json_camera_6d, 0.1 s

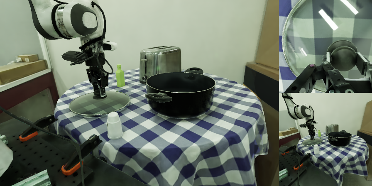R -164 -1 671, 3 94 35, -68 -24 69, 48. Camera 288, -5 -93 -37
{"arm": {"position": [-0.164, -0.001, 0.671], "rotation": [-0.734, 0.259, -0.628, -0.679, -0.239, 0.695], "gripper": 0.048}}

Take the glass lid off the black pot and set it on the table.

{"arm": {"position": [-0.156, -0.004, 0.690], "rotation": [-0.744, 0.274, -0.609, -0.666, -0.241, 0.706], "gripper": 0.007}}
